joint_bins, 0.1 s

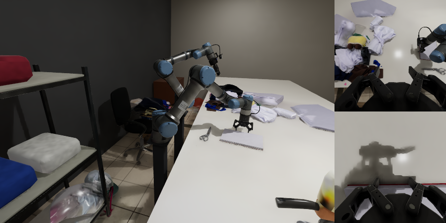R joints -51 -128 -89 -54 90 -43, 612 8 0, -1 0 -100, 99 -16 -1, 88. L joints -46 -53 -111 -84 71 41, 373 359 420, 48 0 -88, -2 -100 -1, 88. Camera 418 -1400 665, -29 89 -35, 95 31 0

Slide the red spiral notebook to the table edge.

127 130 125 130 128 128 255 128 128 128 128 128 128 255
